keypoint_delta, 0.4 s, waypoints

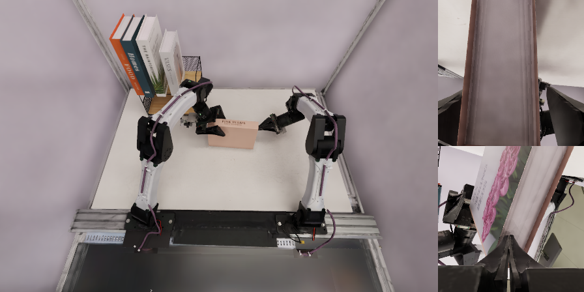R 171 723 504, -86 50 -12, 28 26 -93, 0. L 9 724 512, 41 90 -14, 10 10 99, 84. Camera 845, -1 87 50, 100 1 0

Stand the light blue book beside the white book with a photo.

R500500500 L498487493502495486506505529
